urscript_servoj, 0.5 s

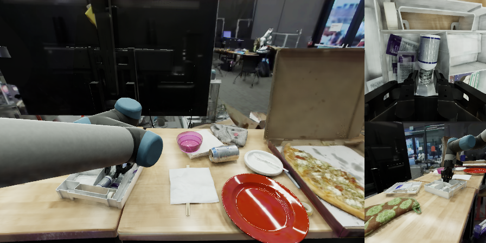R joints -189 -97 126 -112 -71 -199, 391 157 38, -6 33 -94, -16 93 34, 26. Camera 15 -242 518, 83 29 -47, 34 -94 3
servoj([-3.2902, -1.6925, 2.1971, -1.9585, -1.2452, -3.4805])
rq_move(177)

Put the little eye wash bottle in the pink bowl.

servoj([-3.2902, -1.6920, 2.1997, -1.9605, -1.2439, -3.4801])
rq_move(255)
